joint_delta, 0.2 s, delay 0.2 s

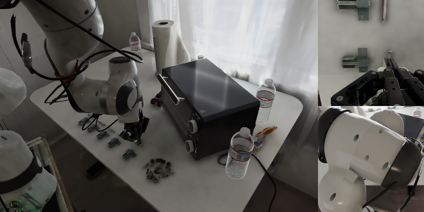R joints -53 19 43 -155 -57 163 117, 365 16 28, -1 -1 -100, 95 30 -1, 5. Camera 190 -541 647, 35 70 -62, 86 -51 -9

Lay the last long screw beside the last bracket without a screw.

R521520466511457509529495
